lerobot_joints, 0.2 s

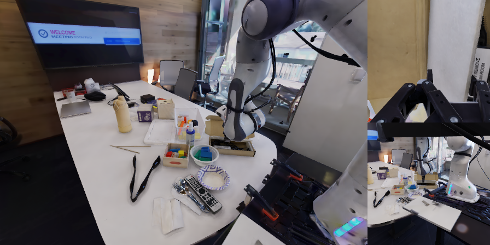R joints 2 52 -21 -130 1 202 -53, 523 -236 90, 31 -33 -89, -61 65 -45, 50. Camera 107 465 591, 66 -58 -47, -66 -76 1
{"j1.pos": 1.9, "j2.pos": 51.7, "j3.pos": -21.0, "j4.pos": -130.2, "j5.pos": 0.6, "j6.pos": 201.6, "j7.pos": -53.0, "grip.pos": 56}

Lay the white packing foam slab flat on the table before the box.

{"j1.pos": -0.1, "j2.pos": 49.1, "j3.pos": -20.5, "j4.pos": -129.1, "j5.pos": -1.4, "j6.pos": 197.8, "j7.pos": -53.9, "grip.pos": 56}
